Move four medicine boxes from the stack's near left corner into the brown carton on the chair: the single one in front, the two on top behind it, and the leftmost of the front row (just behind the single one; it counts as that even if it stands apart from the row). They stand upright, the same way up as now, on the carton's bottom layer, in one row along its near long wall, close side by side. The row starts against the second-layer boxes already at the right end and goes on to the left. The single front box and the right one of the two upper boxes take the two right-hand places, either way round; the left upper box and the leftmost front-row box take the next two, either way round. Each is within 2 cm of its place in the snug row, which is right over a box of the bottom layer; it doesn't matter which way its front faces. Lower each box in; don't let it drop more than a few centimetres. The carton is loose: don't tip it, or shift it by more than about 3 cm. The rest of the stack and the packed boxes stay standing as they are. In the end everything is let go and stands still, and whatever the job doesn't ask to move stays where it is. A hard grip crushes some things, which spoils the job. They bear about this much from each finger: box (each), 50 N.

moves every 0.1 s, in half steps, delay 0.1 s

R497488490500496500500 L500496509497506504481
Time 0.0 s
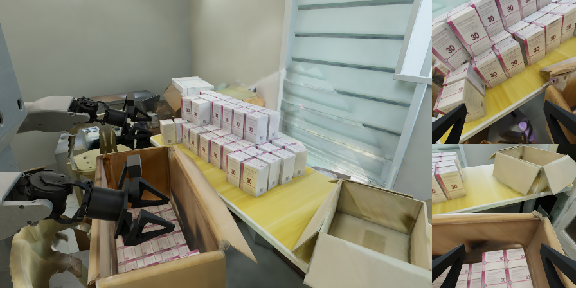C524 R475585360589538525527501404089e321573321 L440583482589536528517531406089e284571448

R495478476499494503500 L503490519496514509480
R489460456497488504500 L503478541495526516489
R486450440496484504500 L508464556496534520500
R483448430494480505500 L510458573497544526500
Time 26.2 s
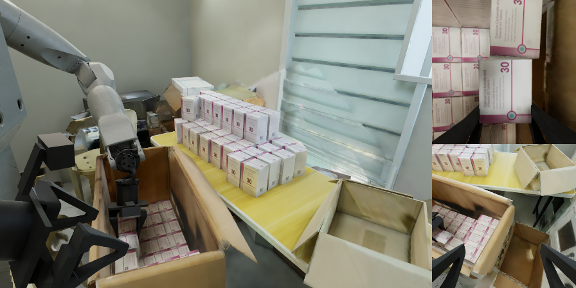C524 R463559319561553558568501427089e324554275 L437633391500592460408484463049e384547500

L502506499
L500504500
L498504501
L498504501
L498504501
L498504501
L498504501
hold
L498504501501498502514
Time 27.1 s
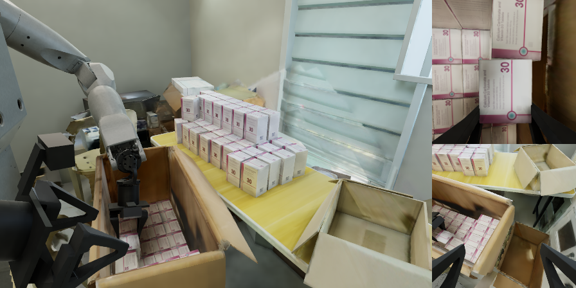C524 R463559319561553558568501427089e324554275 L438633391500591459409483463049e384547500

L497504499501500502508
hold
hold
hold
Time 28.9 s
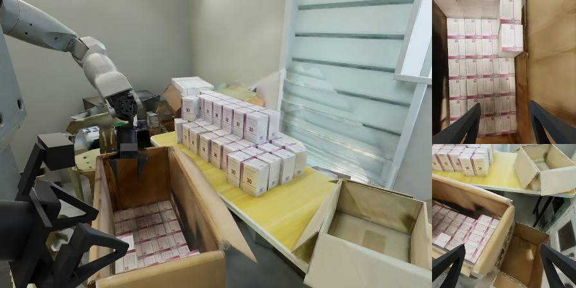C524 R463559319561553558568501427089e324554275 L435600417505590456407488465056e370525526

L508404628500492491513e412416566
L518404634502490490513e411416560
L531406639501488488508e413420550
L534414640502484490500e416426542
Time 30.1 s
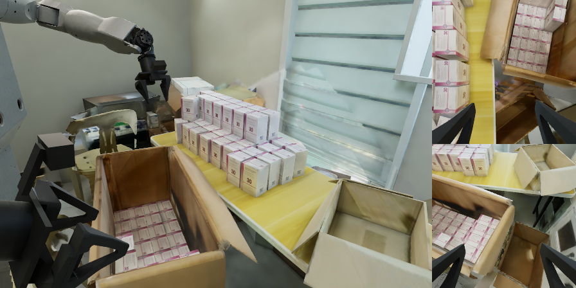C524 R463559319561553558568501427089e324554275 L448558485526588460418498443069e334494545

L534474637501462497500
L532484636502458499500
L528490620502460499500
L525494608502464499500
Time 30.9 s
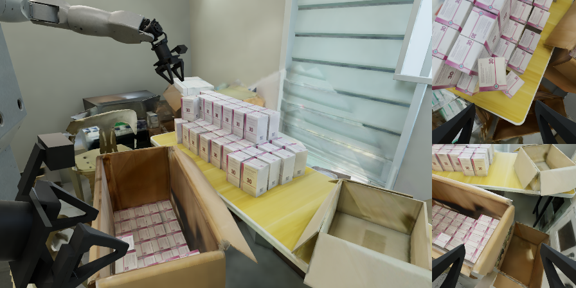C524 R463559319561553558568501427089e324554275 L460551526544587477451502413069e329492545

L512540510499494503500
L514528493
L513520491
L511518495
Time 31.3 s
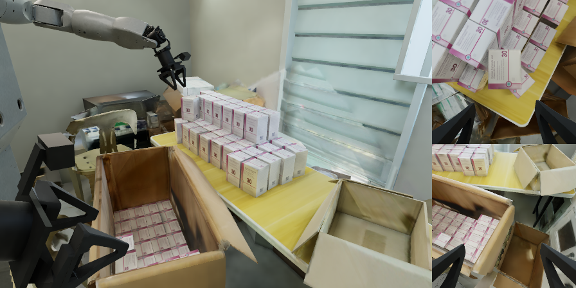C524 R463559319561553558568501427089e324554275 L462558529543587478455501411069e331494545

L506516499
L504512500
L503506501
hold
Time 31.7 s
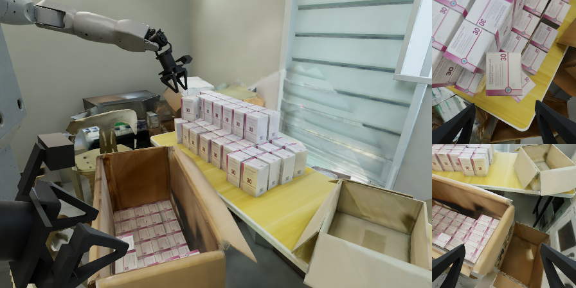C524 R463559319561553558568501427089e324554275 L463560528543587478454500411069e333495544

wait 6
L505506497497500495500
L509512496494500487500
L511526495493498490500
L511534495495498494500
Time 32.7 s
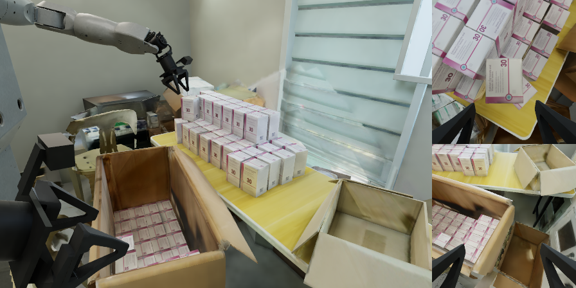C524 R463559319561553558568501427089e324554275 L465562527548584476455500411069e333496544

L515532495
L515528486
L515520486
L510518488
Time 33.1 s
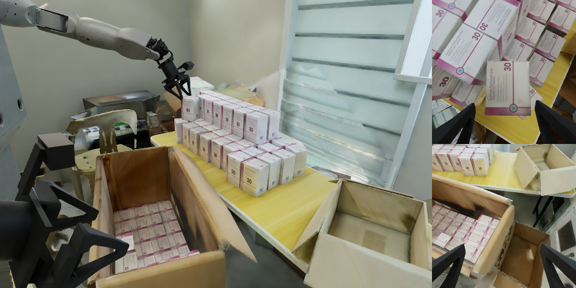C524 R463559319561553558568501427089e324554275 L468567527550583475456500410069e334498544

L507514496
L504512496
L503506496
L501504497
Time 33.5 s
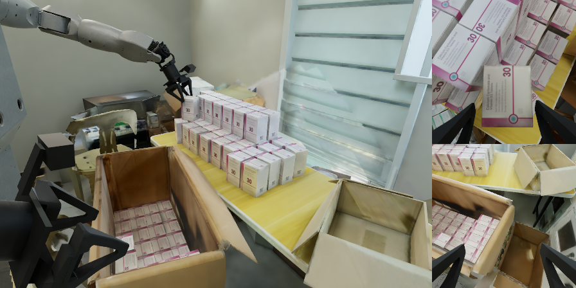C524 R463559319561553558568501427089e324554275 L469569526550583475456500410069e336500543

hold
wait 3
L499502498500502500495
L499500498500500500495
L500500500500500500492
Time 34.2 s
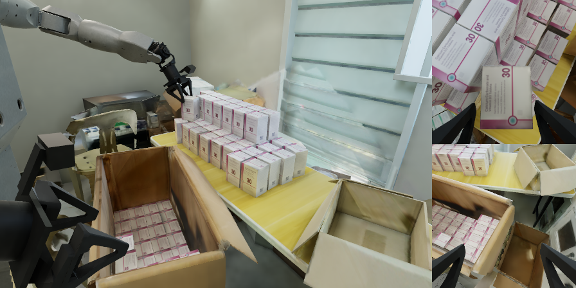C524 R463559319561553558568501427089e324554275 L469570526550583475455500411066e336500543

L500500500500500500492
L500498500500500500492
L500498500500500500492
L500500500500500500492
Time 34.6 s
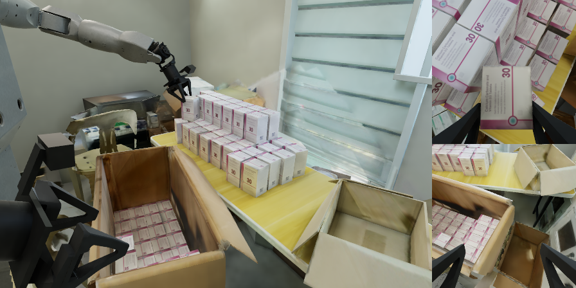C524 R463559319561553558568501427089e324554275 L469570526551583475455500411053e336500543

L500498500500500500492
L500500500500500500492
L500500500500500500495
L500498500500500500495
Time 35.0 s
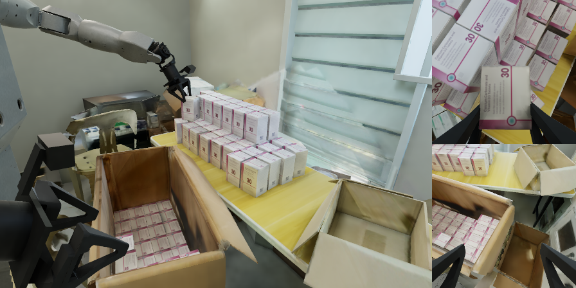C524 R463559319561553558568501427089e324554275 L469570526550583475455500411048e336500543

L496484491500500500506
L489470483
L467462456499506503500
L453454445499508503500
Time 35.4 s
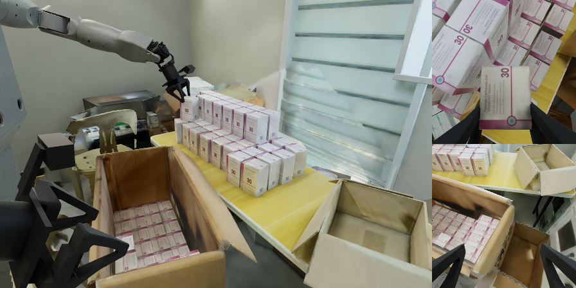C524 R463559319561553558568501427089e324554275 L467569521549583474454499411048e335499544

L432462426498512505500
L420476410496518506500
L410494400496520509500
L406504397496520511500
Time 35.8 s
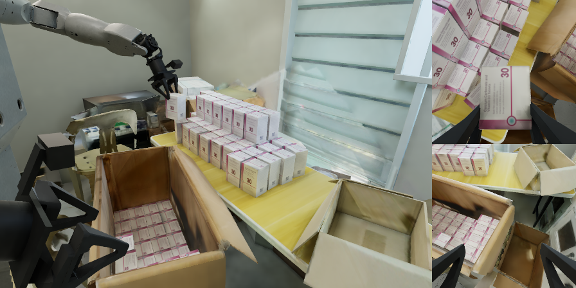C524 R463559319561553558568501427089e324554275 L455562505543584468446496416048e327495544

L402514397497520513500
L405514398497522513500
L415512392499522512500
L425512385498522510500
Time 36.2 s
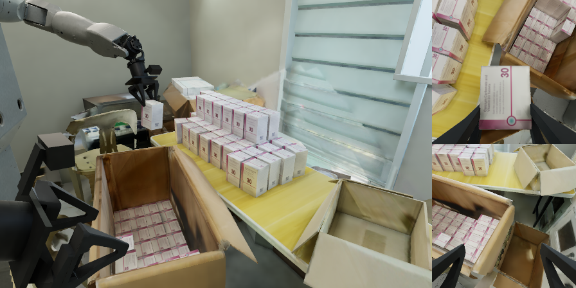C524 R463559319561553558568501427089e324554275 L436564484531587461434489425048e322494544

L452510372497522508500
L476510362496524506500
L511506352496524502500
L530504349496524500500
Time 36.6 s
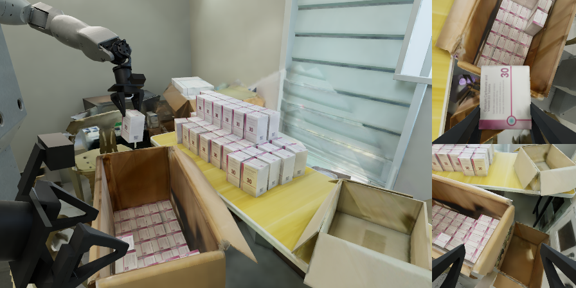C524 R463559319561553558568501427089e324554275 L428567462520588457426485435048e328498544

L539514353497522499500e632578468
L544524346496522500500e645568459
L541548353495522498500e640566453
L533572359495522498500e633562448
